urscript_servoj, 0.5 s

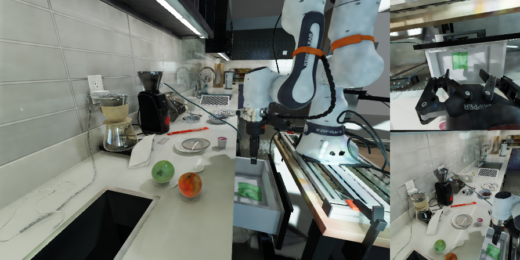R joints 9 2 13 -172 9 170 21, 257 98 1, -10 0 -100, 14 99 -2, 88. Camera 358 720 340, 22 -91 -35, -97 -23 0
servoj([0.1563, 0.0386, 0.2222, -3.0092, 0.1529, 2.9586, 0.3629])
rq_move(0)

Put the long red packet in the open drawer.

servoj([0.1252, -0.2896, 0.1405, -3.0086, 0.1755, 2.6885, 0.1505])
rq_move(31)
